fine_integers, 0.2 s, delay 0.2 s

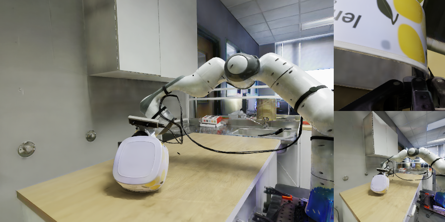R 604 352 90, -30 93 -22, 93 34 16, 4. Camera 69 810 295, 59 -81 -6, -81 -58 -4
60378,35158,9049,-9861,-16329,-10020,408

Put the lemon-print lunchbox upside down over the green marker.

61449,34808,8919,-9693,-15993,-10430,2
